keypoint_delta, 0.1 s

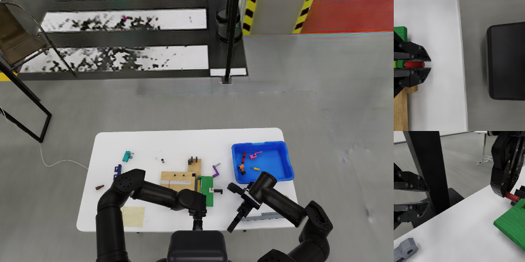R 140 1275 159, -49 64 -59, 42 77 48, 20. L -25 1296 232, -2 100 2, -100 -2 5, 12. Camera 1339, -2 87 49, 100 2 0

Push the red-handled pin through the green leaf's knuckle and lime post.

R500500500498497498502503503 L501499506512500496487500497
